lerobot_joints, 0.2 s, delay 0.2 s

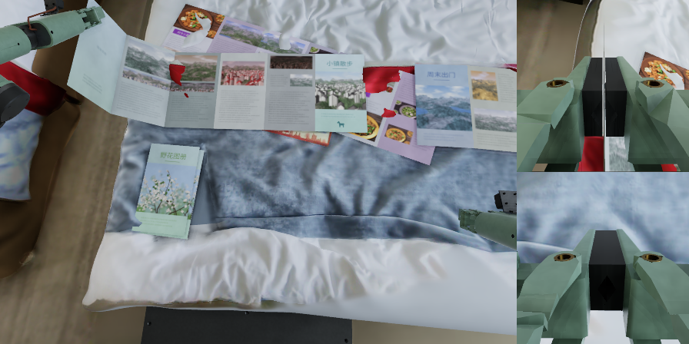R joints 121 -73 -69 -120 24 137 10, 417 -426 108, 30 0 -95, 0 -100 0, 0. L joints 39 70 -59 -74 -18 60 -52, 806 357 173, 79 -12 -60, 2 -98 21, 1. Camera 302 -70 734, 27 7 -96, 7 -100 -6
{"right_j1.pos": 121.0, "right_j2.pos": -73.0, "right_j3.pos": -68.7, "right_j4.pos": -119.7, "right_j5.pos": 24.4, "right_j6.pos": 136.6, "right_j7.pos": 9.5, "right_grip.pos": 0, "left_j1.pos": 38.8, "left_j2.pos": 70.2, "left_j3.pos": -58.7, "left_j4.pos": -74.1, "left_j5.pos": -18.0, "left_j6.pos": 60.2, "left_j7.pos": -52.2, "left_grip.pos": 2}

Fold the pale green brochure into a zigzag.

{"right_j1.pos": 122.1, "right_j2.pos": -73.7, "right_j3.pos": -70.9, "right_j4.pos": -117.9, "right_j5.pos": 23.8, "right_j6.pos": 134.6, "right_j7.pos": 11.0, "right_grip.pos": 0, "left_j1.pos": 39.1, "left_j2.pos": 70.2, "left_j3.pos": -58.9, "left_j4.pos": -73.9, "left_j5.pos": -18.0, "left_j6.pos": 60.1, "left_j7.pos": -52.5, "left_grip.pos": 0}
